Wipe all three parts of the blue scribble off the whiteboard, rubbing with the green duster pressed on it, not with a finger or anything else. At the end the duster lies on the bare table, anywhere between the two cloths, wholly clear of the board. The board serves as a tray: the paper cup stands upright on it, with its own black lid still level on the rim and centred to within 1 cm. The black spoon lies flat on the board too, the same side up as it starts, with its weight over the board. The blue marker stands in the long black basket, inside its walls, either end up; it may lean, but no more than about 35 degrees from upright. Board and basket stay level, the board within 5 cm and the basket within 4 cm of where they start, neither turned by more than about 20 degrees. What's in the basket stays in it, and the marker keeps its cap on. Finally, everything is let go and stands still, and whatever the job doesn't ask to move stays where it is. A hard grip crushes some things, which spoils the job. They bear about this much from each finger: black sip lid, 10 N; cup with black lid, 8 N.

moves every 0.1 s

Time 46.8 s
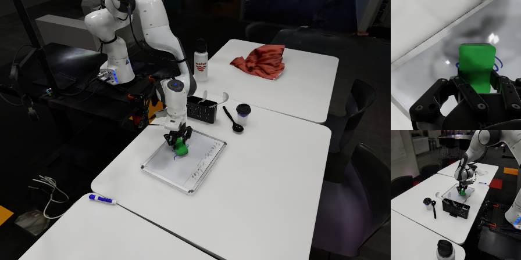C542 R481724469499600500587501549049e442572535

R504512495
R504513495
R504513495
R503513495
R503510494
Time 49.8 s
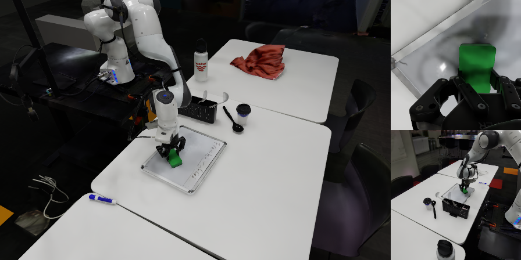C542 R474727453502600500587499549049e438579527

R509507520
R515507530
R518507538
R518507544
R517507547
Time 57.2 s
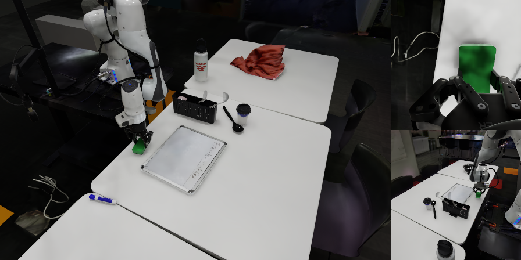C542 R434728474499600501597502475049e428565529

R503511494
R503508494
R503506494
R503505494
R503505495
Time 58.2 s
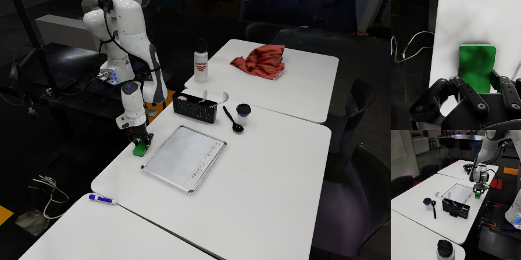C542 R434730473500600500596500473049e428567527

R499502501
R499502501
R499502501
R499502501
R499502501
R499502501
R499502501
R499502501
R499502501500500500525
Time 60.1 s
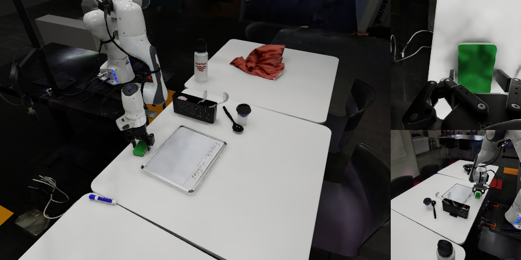C542 R435731472500600500597500474074e428568526

R499496504
R499498505
R499499505
R499500503
hold
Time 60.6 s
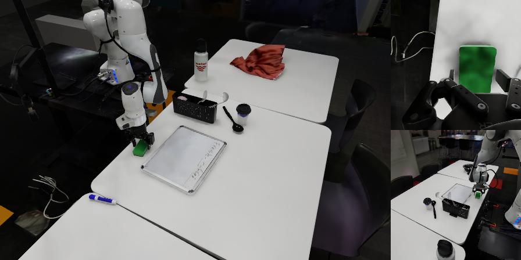C542 R434730473500600501597500474074e428567527

hold
hold
hold
R500489500
R500479500
R502464500
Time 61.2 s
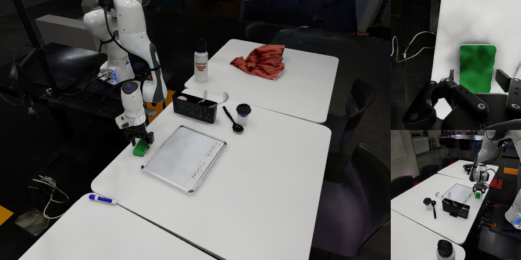C542 R434728472499600501596501474074e428565529

R504452502
R516447507504501497500
R528446512507501496500
R538458514510502494500
R542469514511502494500
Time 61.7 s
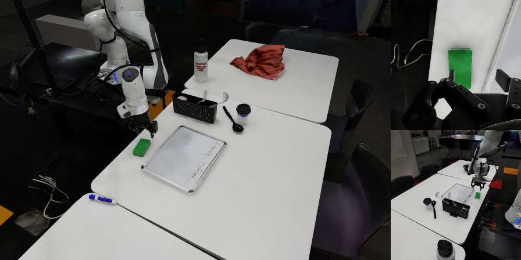C542 R443710476504600509596499472074e427554538

R544480513511503494500
R531491505508502497500
R533495502508502497500
R538497503509502496500
R546496503511503495500
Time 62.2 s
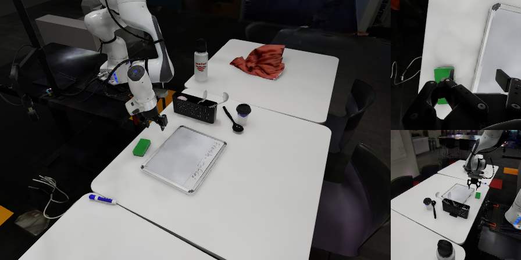C542 R455704482509597522595498469074e426552541

R538499499508502495500
R540501499508503495514
R543503500509504494514
R549503502511504493510
R540505498509504494500
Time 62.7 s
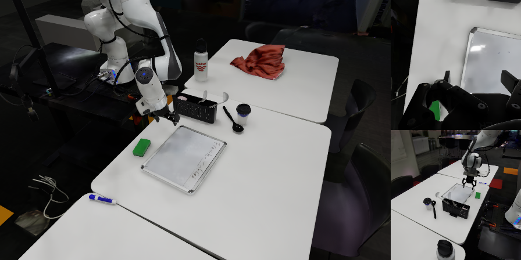C542 R467701486514594532594497467088e427553541

R541506497509504494500
R544506498511504494500
R551505500512505493500
R542507497509504494500
R544508497509504494500
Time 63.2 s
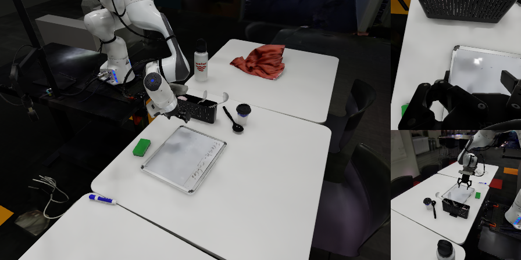C542 R482699490521587544593497464087e430557538

R546507500511504494500
R552506501513505493500
R542507498510504494500
R544508497510505493500
R547508499511505493500
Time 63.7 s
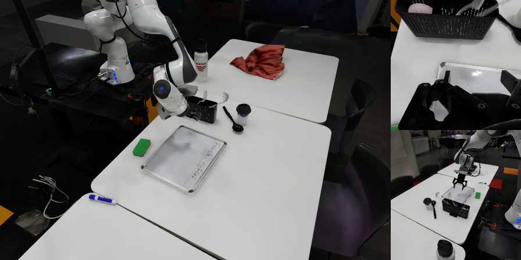C542 R495697494526580554592497460087e433563534

R553506501513506492500
R543508498510505494500
R545509498510505493500
R547508499512505493500
R553507501513505492500
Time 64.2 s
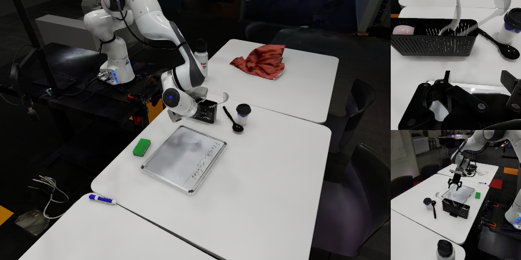C542 R509696498532570563590497457087e435570530

R543508498510505493500
R545509498511505493500
R548508500512506493500
R554507501514506492500
R544509497511506493500
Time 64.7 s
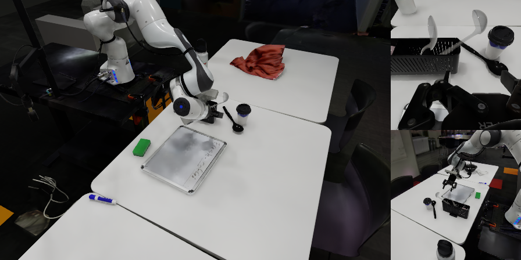C542 R524695502538560571589498454087e438579527

R545511497511506493500
R547511498513506493500
R553509500514506492500
R543510497511506493500
R542512496511506493500
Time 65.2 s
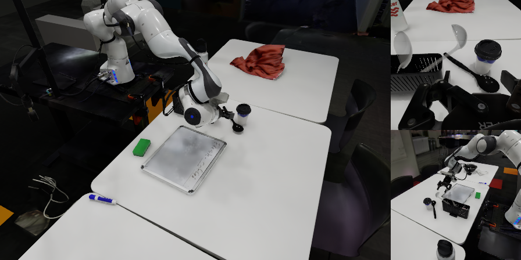C542 R537695507543548576588499452087e441591524

R539512495511506493500
R539510495511506493500
R536511494510506494500
R531511493509506494500
R524510491507506495500
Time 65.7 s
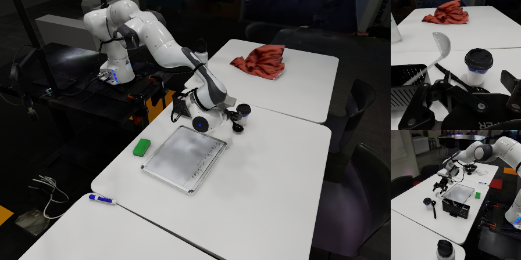C542 R548697509546539580587500450087e444602523

R520511490506506496500
R517512489505505496500
R515512490505505496500
R515514490505505496500
R514515491504505497500
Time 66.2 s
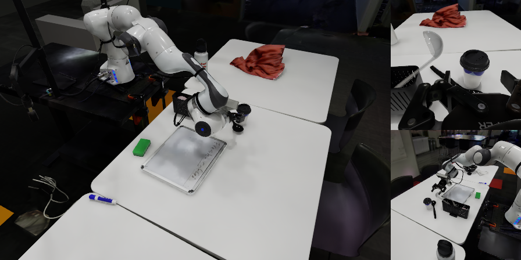C542 R551699509547535581586501449087e444609523

R514515491504505497500
R512512491504505497500
R510510491503505497500
R509508491502505498500
R507507491502505498500
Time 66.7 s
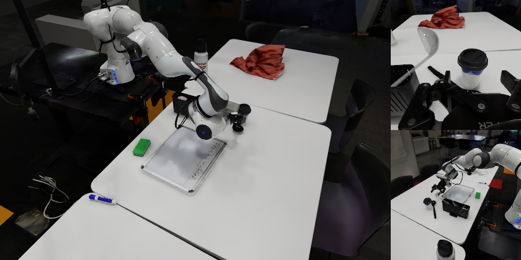C542 R553700509548533581586501449087e445614523

R507506491502505498500
R507507492502504498500
R505507492502504498500
R504506494501503499500
R502504495
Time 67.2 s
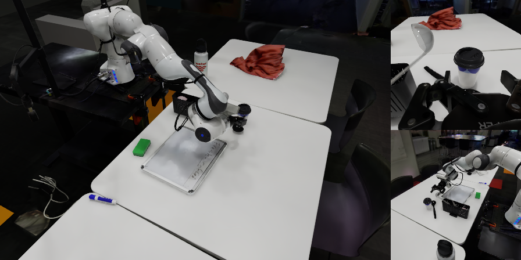C542 R554702508551531580584500446087e445617523

R502500497
R501498498
R501498499
hold
hold
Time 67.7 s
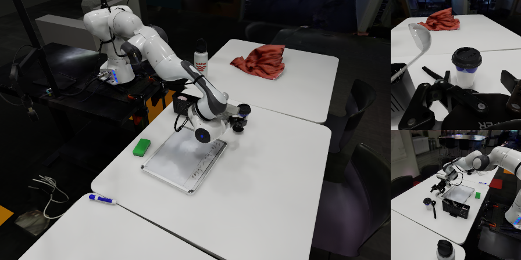C542 R555702507552531580584500445087e444619523

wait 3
R499501501
R498500502
R498500502
R500508508
R502516514
R507526521
R511535525
R510529520
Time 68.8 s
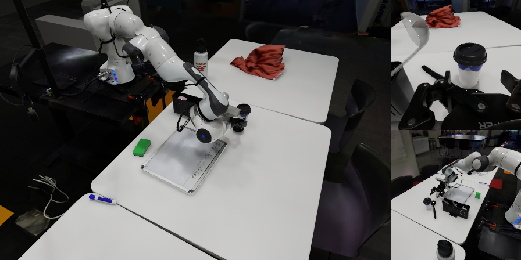C542 R556708513552531580583503445087e446620525

R513527520
R516523519499499497500
R519519519499499496500
R520516521498500497500
R520514521498500497500e509518514
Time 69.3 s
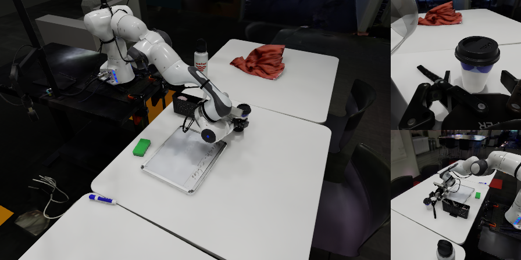C542 R561716522551531580584503445087e449626529

R520511521499500497500e509515514
R519508520499500497500
R518508518499500497500
R513507511499500497500
R509505504499500497500
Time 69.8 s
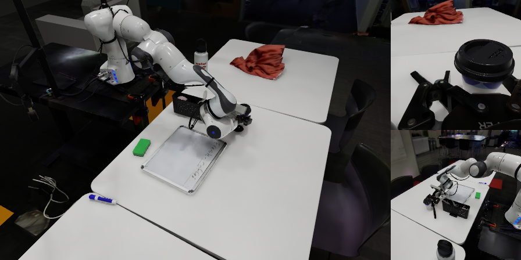C542 R566718530550532580584503446087e452628533

R506503499499501497500
R504502496500501497500
R503502496500501497500
R503502497500501497500
R502502498
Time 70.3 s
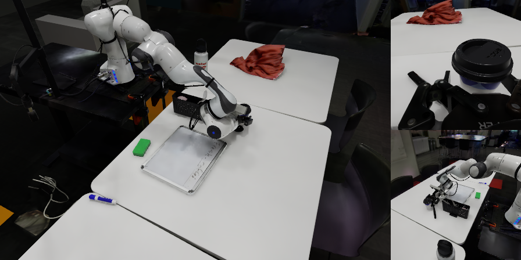C542 R567719529551532580584502445087e452629533

R501501499
R501500500500500498475
R500499500500499499475
R500498501500499500479
R499498502500499500489
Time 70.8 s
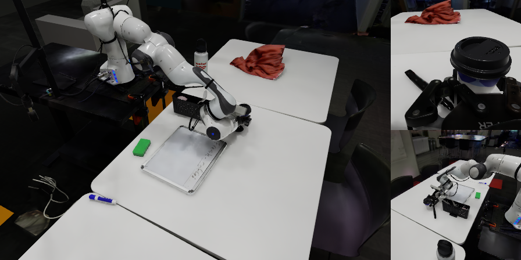C542 R568719529553531579583500445063e451630533

R499498502
R498499502
R498499501
R498499501
R498491500
R498482500
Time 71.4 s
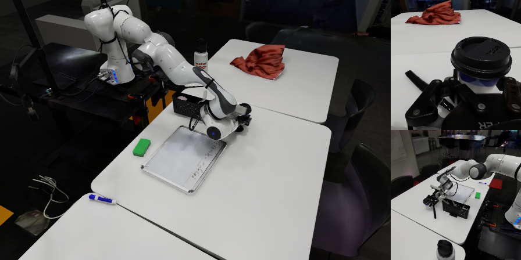C542 R568719529552531580584500445062e452630534

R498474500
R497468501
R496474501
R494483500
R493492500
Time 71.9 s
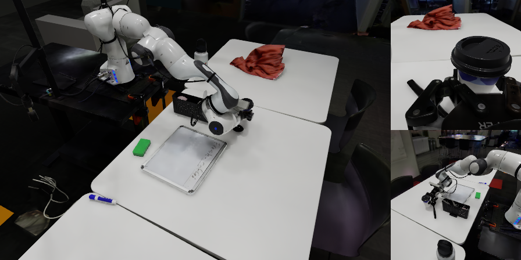C542 R569710529551530580584499446062e452623532

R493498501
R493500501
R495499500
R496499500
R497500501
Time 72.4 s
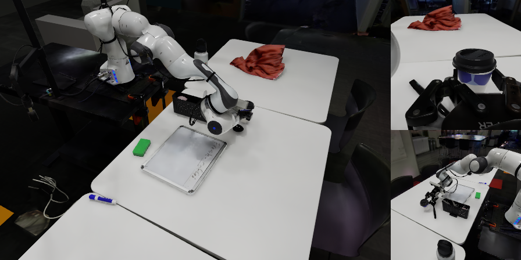C542 R568710529552530580584500446062e452620531

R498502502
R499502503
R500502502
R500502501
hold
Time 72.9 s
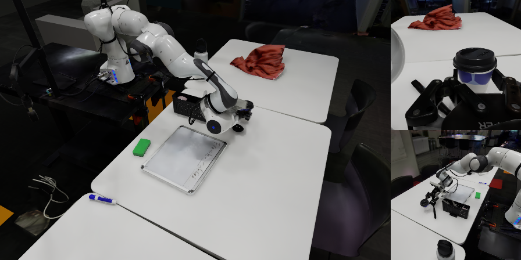C542 R567710529552531580584501445062e452618531

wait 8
R501501499
R501502498
R501504497
R500505497
R499507496
R498508495
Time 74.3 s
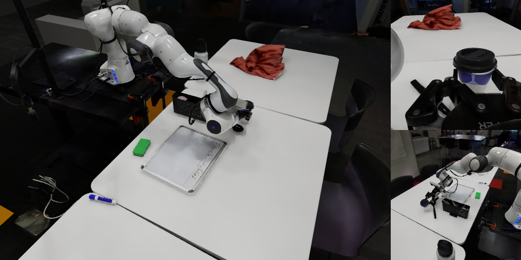C542 R567710529552531580584500445062e452619531

R498509494
R497509493
R497509493
R497508494
R496508495
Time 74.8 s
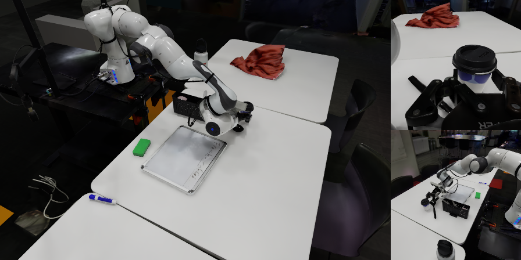C542 R567712526553531579583499444062e451621531

R495508496
R495509496
R495510497
R495511497
R496512498502498501500
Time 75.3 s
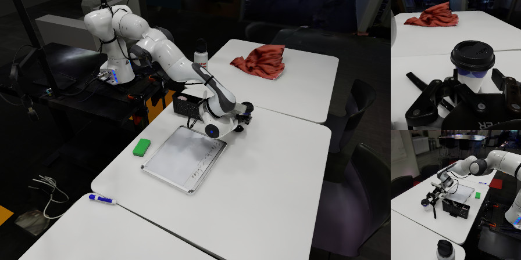C542 R567714525554531578583498444062e451625531

R496511499502498502500
R496511500501498502525
R497511501501497503525
R497510501501497503522e499526509
R497510502501497503512
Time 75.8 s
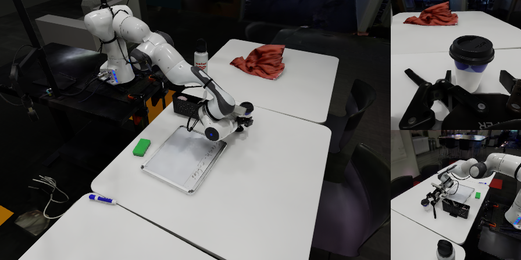C542 R567716524554530578583498444086e450629532

R497509503501498503500
R498506503501498503500
R498504503502498503500
R498503503502498503500
R497504503502498503500
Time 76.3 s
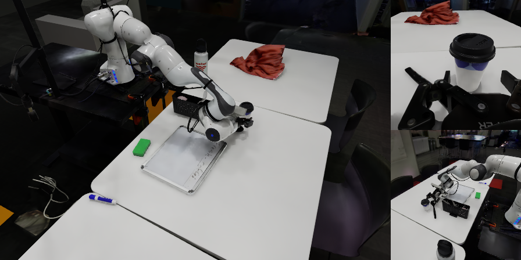C542 R567717524553531579583499445088e450633533

R497504502
R498503501e500505502
hold
hold
hold
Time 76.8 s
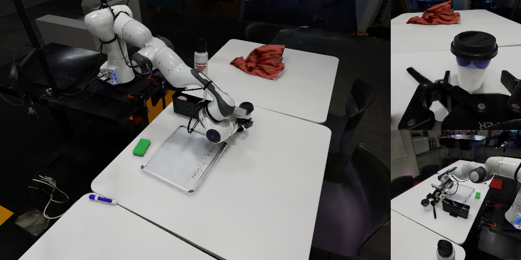C542 R567718525552530580584501446088e450636534

hold
hold
hold
hold
R502498505503502499500
R505497510507504498500
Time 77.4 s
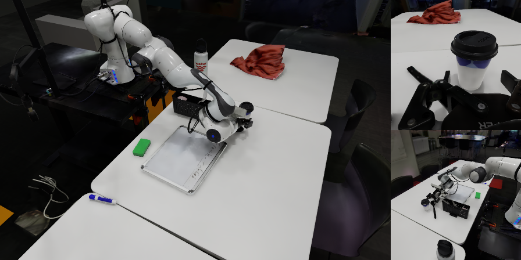C542 R567718525551531580584501446088e450636534

R508496515511505497500
R510494516513507496500
R509495513512506496500
R508495509509506496500
R508494506507505497500e500498499
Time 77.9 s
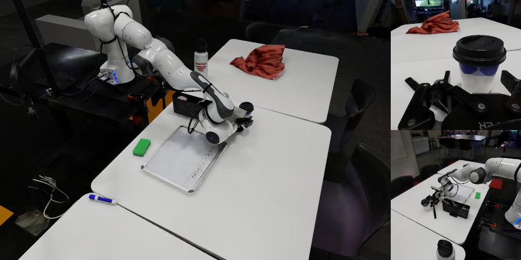C542 R569718530555522581582505443088e450638535

R508494505505504497500
R507494504504504498500
R508495506503503498500
R508497507503503498500
R509497507502503498500
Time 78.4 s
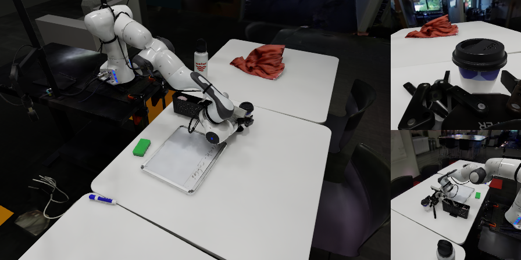C542 R570718532556519581582506442088e450638536

R508498505502503498500
R507498503502503498500
R506499501501503499500
R505499500501503499500
R505499500501503499500
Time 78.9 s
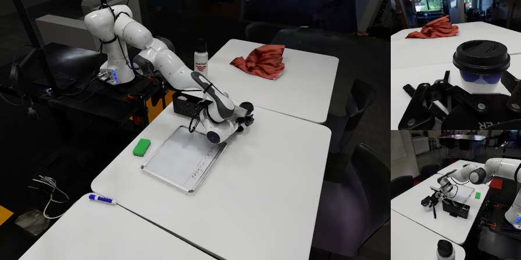C542 R570717533555519581582506443088e451638536

R505499500501503499500
R505499500501503499500
R504499500
R502499500
hold
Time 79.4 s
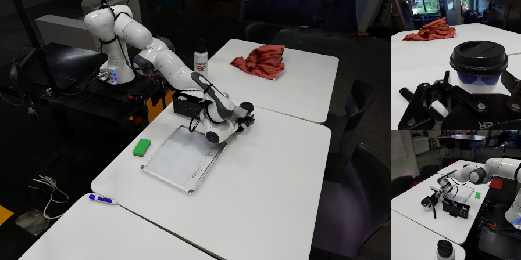C542 R572717533558517580580507441088e451638536

hold
R499498499
R499498498
R499498498
R499499499
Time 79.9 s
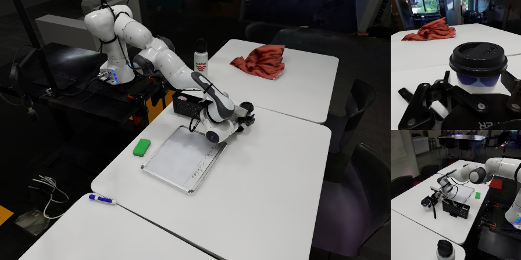C542 R572717533558517580580506440088e451637536

hold
hold
hold
hold
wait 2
R499500500500500500474
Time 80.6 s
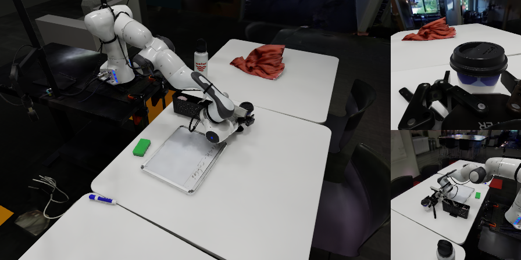C542 R572717533558517580580506440086e451637536

R499500500500500500474
R500500500500500500478
R500500500500500500488
hold
hold
